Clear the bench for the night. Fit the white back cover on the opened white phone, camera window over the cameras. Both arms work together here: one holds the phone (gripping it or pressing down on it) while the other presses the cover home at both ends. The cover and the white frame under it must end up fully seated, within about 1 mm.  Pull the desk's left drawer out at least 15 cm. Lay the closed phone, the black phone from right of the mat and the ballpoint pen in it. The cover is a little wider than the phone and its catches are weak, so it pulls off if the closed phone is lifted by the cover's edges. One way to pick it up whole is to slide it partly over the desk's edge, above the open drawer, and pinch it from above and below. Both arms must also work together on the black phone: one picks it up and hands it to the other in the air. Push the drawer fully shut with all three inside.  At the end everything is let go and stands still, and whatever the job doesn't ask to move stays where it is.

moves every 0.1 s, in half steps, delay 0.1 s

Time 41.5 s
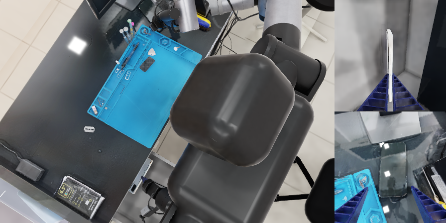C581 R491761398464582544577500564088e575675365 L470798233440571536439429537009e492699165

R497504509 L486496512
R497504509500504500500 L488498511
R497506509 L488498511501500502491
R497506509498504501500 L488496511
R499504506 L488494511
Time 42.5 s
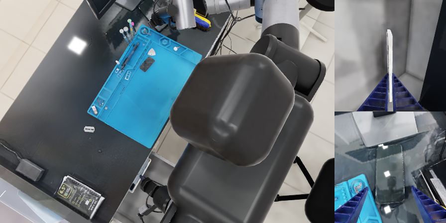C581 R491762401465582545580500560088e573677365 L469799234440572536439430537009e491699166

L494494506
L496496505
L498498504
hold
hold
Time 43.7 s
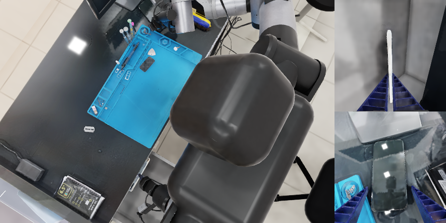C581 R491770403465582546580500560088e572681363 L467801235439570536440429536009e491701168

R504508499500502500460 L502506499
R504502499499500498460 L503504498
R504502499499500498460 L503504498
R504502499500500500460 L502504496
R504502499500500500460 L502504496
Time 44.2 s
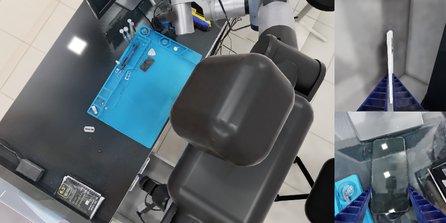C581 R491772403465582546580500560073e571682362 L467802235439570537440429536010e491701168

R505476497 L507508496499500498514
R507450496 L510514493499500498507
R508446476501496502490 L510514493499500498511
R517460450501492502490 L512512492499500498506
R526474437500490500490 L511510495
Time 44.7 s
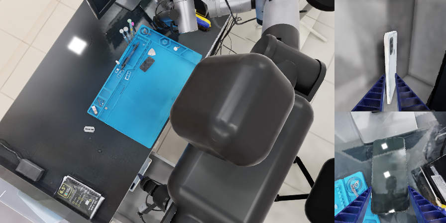C581 R493765399465582546579500561073e575678364 L468804234439571536439429537023e492702169

R524476438500488500490 L511510495499500498506
R523478437500488500490 L509512496498502497506
R523480434499488503490e539492491 L509514496498500494500
R513486458499492503490e528498491 L505508497
R506488455500486500490 L508506497498500497505
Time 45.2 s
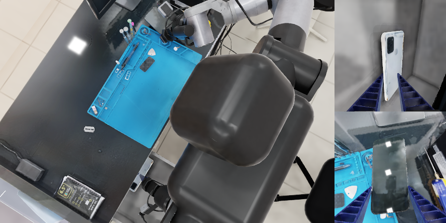C581 R500760383461582542573500568073e585674363 L470807233441573535438431537030e493703170

R500484442503478501490 L510510493498500497505
R502488427500476500490 L511510495497502495500
R496492426498472501490 L521502488494502492500
R486492428500468500490 L528494484495500489500
R486496447500476500490 L524494486496500491500
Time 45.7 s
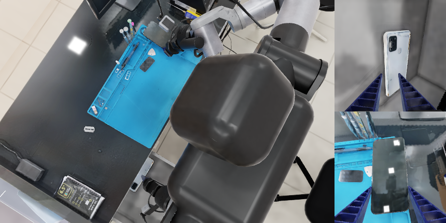C581 R500758367454582533558500581073e588672363 L473808231445577533434436540034e492702169

R478496449499474503490 L519472490492500484500
R472496437499468503490 L521450488487500477500
R479496454501478502490e495512496 L510456501494500484500
R478496452501476502490 L509456503494500484500
R475496440500468500490 L514448493487502477500
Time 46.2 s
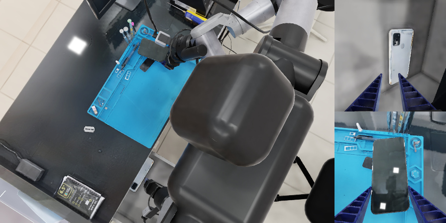C581 R496758354447582522538499593073e587674363 L478801228457587526426450544034e486695163

R478496452497478502490 L508458502493502486500
R477494455499478503490 L506456506494500484500e476474489
R475496440501468502490 L512446497488500474500e463464491
R478496449498476501490 L499454506494500484500
R479496454498478501490 L497454517496502486507
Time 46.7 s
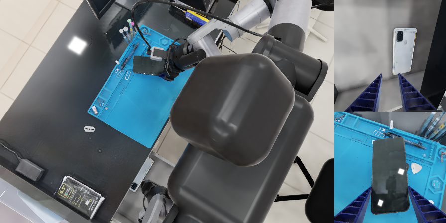C581 R491758341444582508514500599073e583676363 L480789227474595518418469549034e476686161

R475496440499468503490 L502444511489502476507
R479496454499478503490 L491454518496502486500
R481498457500478500490e483516497 L487454520496502486507
R477498443500470500490 L493444519492500477507
R477494455499478503490 L480450528497502488500
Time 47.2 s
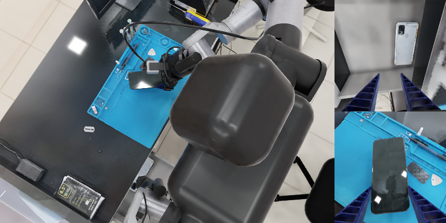C581 R487758328444583495491500600073e578678363 L481777230493599510415489551045e465680164

R479496461499480503490 L478458529498504489510
R478498449498474501490 L482452534495504482510
R478496452498476501490 L468452538497502488505e471486524
R479496454501476502490 L463464542499504496510e481498525
R477498448501472502490 L464470550502506496510
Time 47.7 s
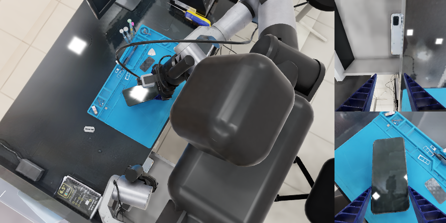C581 R482757317446582483470500595073e570681363 L476766238507600507415502553058e455674171

R480498451498476501490 L464474548503506498505
R477496455498476501490 L463478549504506499509
R477496448499472503490 L462478551504508499509
R478496452499476503490 L464480548503506501505
R481498453500476500490 L464480548503506501510
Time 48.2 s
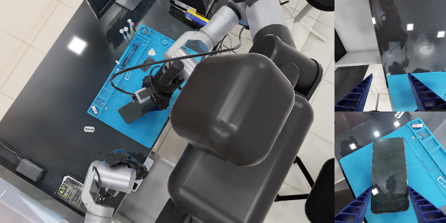C581 R478757304451582470448500585073e560682363 L468759251509599510419502559073e450674179

R478498452501476502490 L464480548504506499510
R480496456501478502490e462512487 L463482546503506501505
R488498474500486500490 L479490526e497510521
R487496480498490501490 L483492521502502499509e500510514
R486496478499488503490 L484492520502502499509
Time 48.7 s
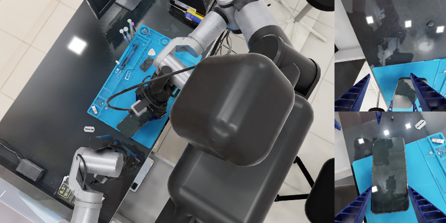C581 R474757294458582462434501575073e551684360 L461755262510599512422501563084e447675187

R488496474499488503490 L483492521500502500505
R490498481500492500490 L488492518500504500500
R492498484500492500490 L489494512
R494496487498492501490 L492496510
R495498489 L494496509502502499500
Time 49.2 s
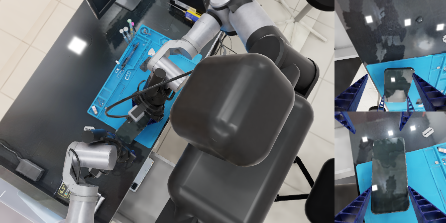C581 R473757290461582459428500569073e546685359 L457753266511599512423500564091e446676191

R492498488501496502490 L494496509
R492498488501494502490 L493496507
R492496488499494503490 L494496509
R494496492 L496498505
R497496495
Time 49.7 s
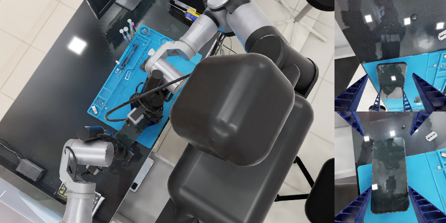C581 R472757287463582457425500566073e544685358 L456752269511598513424500565091e445675193

R498498497
R498498497
R498498497
R496498498
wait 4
L511506512
L517512522
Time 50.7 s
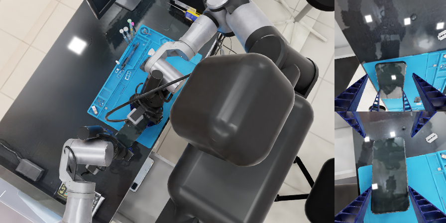C581 R471757287462582456424500565073e544685358 L456752269511599513424500565091e445676193

L519514521
L514510514
L509508511
L503510505
L501514502
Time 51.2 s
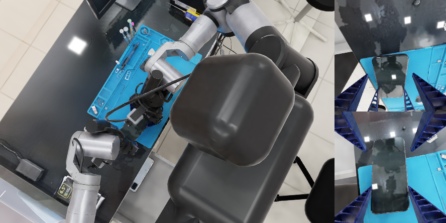C581 R471757287462582456424500565073e544685358 L460755274512598513424500565091e446679198

L503514501
L503514501
L501514502
L503514501
L502508499500502500460
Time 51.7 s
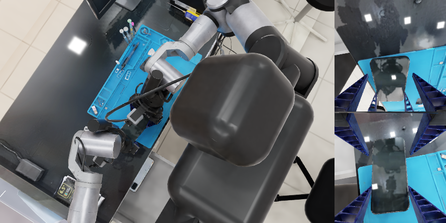C581 R471757287462582456424500565073e544685358 L460757275511598513424500565091e446680199

L501504497500502500460
L499502498500500500460
L500502500500500500460
L500502500500500500460
L499502498500500500460
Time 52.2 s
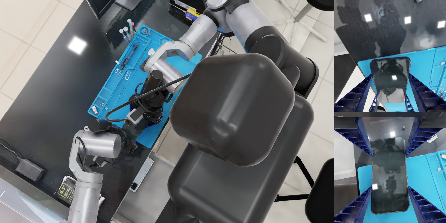C581 R471757287462582457424500565073e544685358 L460758274512598513425500566073e446680199

hold
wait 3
R502498499500500500520
R502498499500500500520
R500500500500500500516
hold
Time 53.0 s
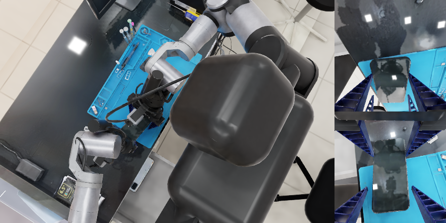C581 R471757286462582456424500565090e544684358 L460759274512598513425500566073e447680198

hold
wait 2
R503484515502500499500 L488500474500498500490
R506468527503498498500 L475504447500496500490
R505460533505498497500 L470506433500494500490
R503474519 L485502462
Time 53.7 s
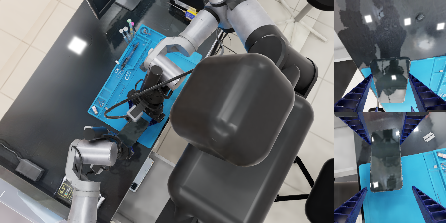C581 R472753290464583457424501565091e544681360 L456759267511599513423500564073e447678192

R497492528506498498493 L502508460502494499490
R497504545508496494493 L514512445502490499490
R493506558510496493500 L515518428497488499490
R493504540507498496500 L512510456500492500490e522498457
R493502540507498496495 L516512456502494499490e523496456
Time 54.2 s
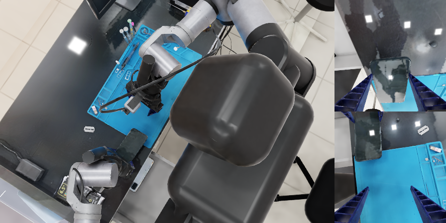C581 R472751299468586461422500562085e543676363 L456762253510599513419500558073e451674178

R494504549510496493495 L523514444502492499490
R489506560513496494500 L527518432499490498490
R493504540507498496500 L520510458499494498490
R496504541507500496494 L528510462499496498490
R496506548510498493494 L541512456
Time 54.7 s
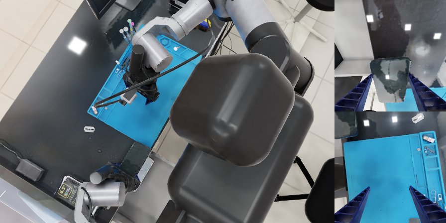C581 R470752309474590466420499560079e541672364 L461765240509599514415500553073e457671167

R493506558512496492500 L553516443501498497490
R495504539508498494500 L539510462
R495504537507498496494 L542510465e527496472
R497506545507496493494 L549512462e532496469
R494506557511496491500 L562512452
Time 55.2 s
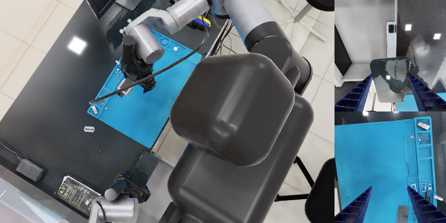C581 R468753321480594472418499557071e539670364 L470768230508599515415499552073e463667159

R495504537508498494500 L544508468
R495504537507498496494e492504496 L546514467
R495508547508496494494e491504494 L548520464
R492508556510498493500 L562526452
R495504537506498494500 L542516470
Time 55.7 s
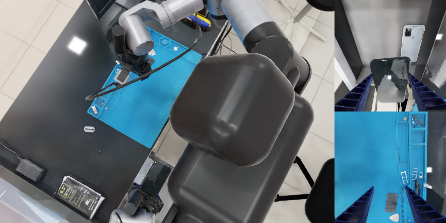C581 R467754333485597479416499554064e536669363 L482773220508599515415499552073e469666154

R494506535508498494491 L530534480
R494512545512498497491 L519556485
R490512554515498497495 L524570479
R494508535509500496500 L514544486e528532498
R492510532509500499487 L509546492e526534502
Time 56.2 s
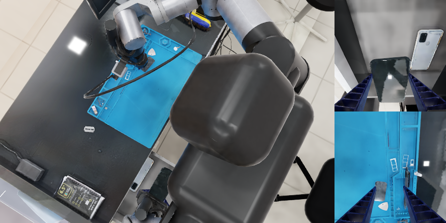C581 R465756344489599487415497552056e532668362 L488784215509598515415500552073e475671152

R490518543513500501487 L501562497
R488520547516500502493 L501570494
R491514530512500499500 L502550496
R493512526510500501485 L503540498
R493512526510500501485 L502540499
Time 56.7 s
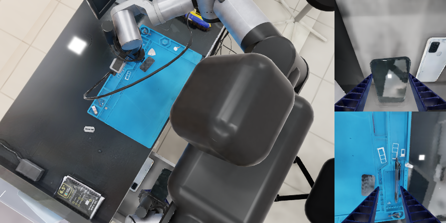C581 R462760353488599498415491551040e530669360 L488797214509598515415500552073e479680155

R494512523508502502492 L502536499
R493510519508500502500 L503530501
R497508517506500501500 L504524499
R498508511504500499500 L504518499
R498506511 L504514499
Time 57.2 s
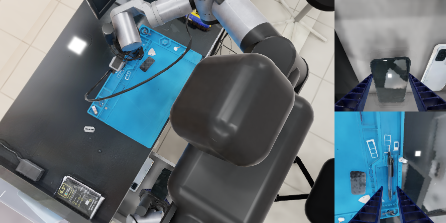C581 R460762357487599504415487551029e529669360 L488805213509598515415500552073e480685157

R498506508503500501500 L504512502e512512504
R498504508 L504514502e512512504
R500504507504500499500 L503514501
R501506509 L503512501
R501504504 L502506503
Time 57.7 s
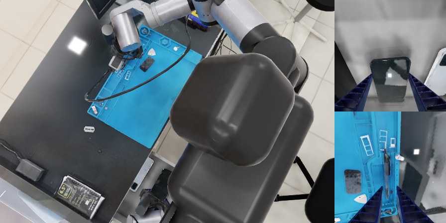C581 R459763360487599507415485551029e528670359 L488809213509599515415500552073e482688158

R501502504 L504502502
L504502502
L504502502
L505500504
L505500504
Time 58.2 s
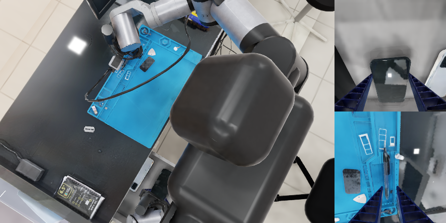C581 R459763360487599508415485551029e528670359 L487809213509599515415500552073e482688159

L504500502
hold
hold
hold
R503522498500502500494 L500504500500498500504
R504544495500502500494 L500508500
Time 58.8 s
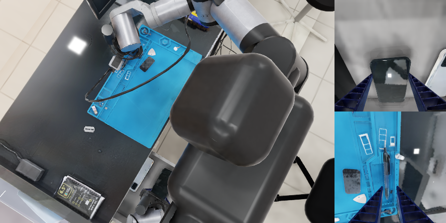C581 R459764360487599508415485551028e527670358 L488809213509598515415500552073e482688159

R508542497 L499510498
R506526501 L499510498
R502518503 L499510498
R504520499 L499510498
R503512501500502500494 L499506498498500501514
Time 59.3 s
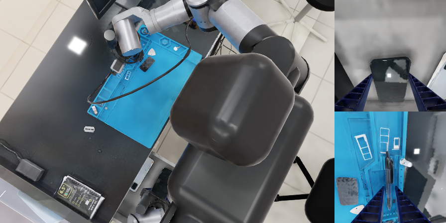C581 R459771360487599508415485551023e527674356 L488812213509598515414500551073e483690160

R503504501500500500494 L499502498498500501511
R503502501500500500489 L499502498500500500506
R503502501500500500490
R503502501500500500492 L497500495
R503502501500500500494 L499500496
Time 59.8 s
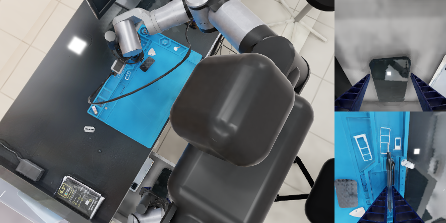C581 R459772359487599508415485551010e527674356 L488812214509598515414500551083e483690160

R503500501500500500495
R503500501500502500495
R502476499500502500504 L498472501501500504500
R503450498 L498442504503500508500
R506446472 L498436511507500514494
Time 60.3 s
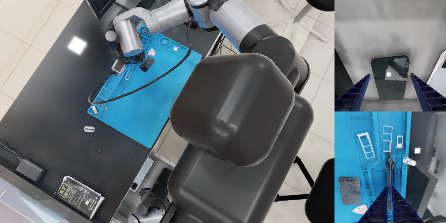C581 R461770359487599508416485552010e528673357 L488808213507599515414498551083e484688158

R512460446 L496444515510500522494
R517472438 L499450513510498519493
R518480440496502498500 L499452513510498519489
R516486434495506496500 L496452512510498522490e572480474
R515486428492508496500 L500450514510498522495e577480478
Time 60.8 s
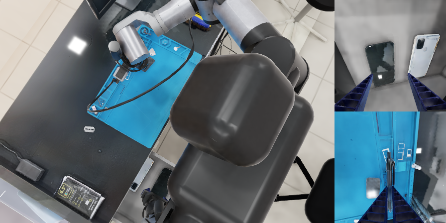C581 R465762349488599507417486554010e530670360 L486796216490597522416480551072e494681150

R505490453494504499500e497512492 L500470507506498513500
R502494456491512497500e491516487 L496466515509502513494
R506498436484522491500 L484446523511506524494
R501496447488516493500 L493456519509502518495
R499496455488518493500 L489460527511510517491
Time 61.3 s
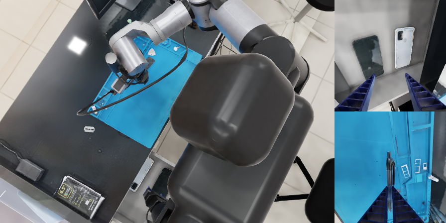C581 R468761332494600499424496565010e527673356 L484784220472591531424459550062e508676146

R500496442483526489500 L478450536514518522492
R497498459488516493500 L485466524509512513500e521488496
R498498461488516493500 L485470524506516513494e509492496
R501498444484524491500 L474458541512522518494
R501498432482526491500 L468454550513526520491
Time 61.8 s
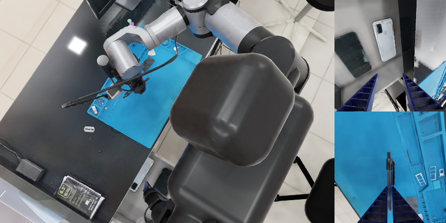C581 R469760320501599487437511577010e523676352 L480774228464583544439444556050e512673145

R501500440481526489500 L469460552511528517494
R500500460487518492500 L478472539508520512500
R500500464489516495500 L483478543504518507500
R500500457487518494500 L480478557503524505500
R501500454486518493500 L472474562504524507500
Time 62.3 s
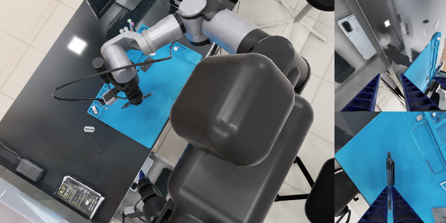C581 R469761307504596473455526585010e521679348 L474766239466575557458434562043e502673145

R500498457487518492500 L474478563503524505494
R499498455487518492500 L477482566504524502494
R499500455487518492500 L472480569505524504500
R498500472492512496500e504518488 L482490541502516503500
R500498471491512497500e507518488 L482490541499516503500
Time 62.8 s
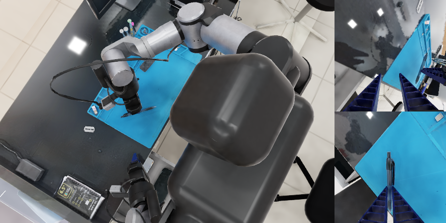C581 R470761296506592462470538588010e520683345 L468761255477572565473431567038e481675152

R500498460487516494500 L479488555501522502500
R499498455488516493500 L470482563503524505500
R500498471492512496500 L480490539501514502500
R499498477493510497500 L484490534501512502494
R499498477492510496500 L486492533501512502494
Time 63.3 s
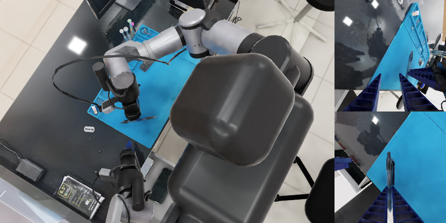C581 R470761288505589454483546587010e522686342 L463758267487571569484430570037e466675160

R500498474493508497500 L485492532501512502500e473498525
R499500481494508499500 L489494524501510502500
R499498484494506499500 L490494521501506502500
R498498487496504498500 L492496517500506500500
R497498488 L496498515
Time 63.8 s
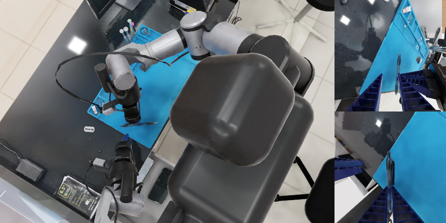C581 R471761284504586449490551586010e523688342 L461756273492571570491430570033e460674165

R498498489497504499500 L494498513501504502500
R499498491 L498498511500506500500
R499498491496504498500 L496496512
R497498492 L492496510501504502500
R498498494 L496500505
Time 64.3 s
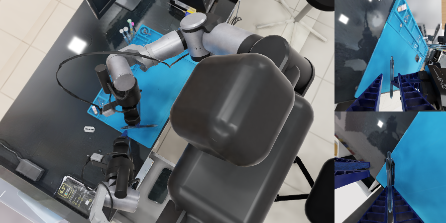C581 R471761282504585447493553585010e523689341 L459755277495571571494429570033e456673169

R498498497
R498498497
R498498497
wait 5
L499508510
L499516517
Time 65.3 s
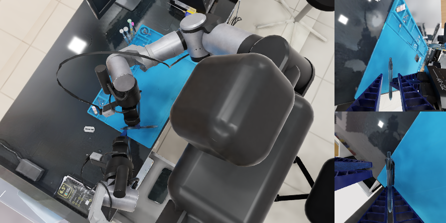C581 R470761281504585447494553584010e523689340 L459756277495571571495429570033e456673169

L499518517
L499514513
L497510509
L496510508
L498510508
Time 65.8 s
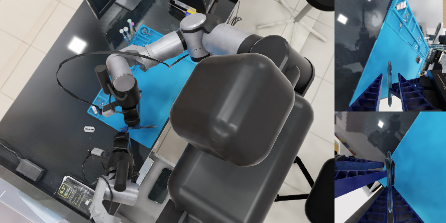C581 R470761281504585447494553584010e523689340 L459759281495570571495429570033e456677173

L500508507
L498508508
L497506507
L498504501498498501494
L499502498498498501494
